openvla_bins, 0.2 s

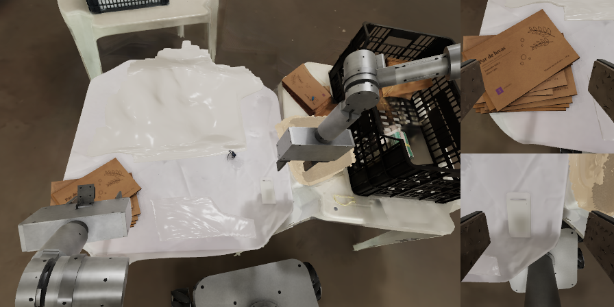R 172 32 690, -17 43 89, 98 2 18, 71. L -287 103 549, -28 -12 95, 96 -7 27, 78. Camera 725, 18 -45 -88

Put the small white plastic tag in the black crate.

108 147 152 126 127 127 230 128 128 128 128 128 128 255
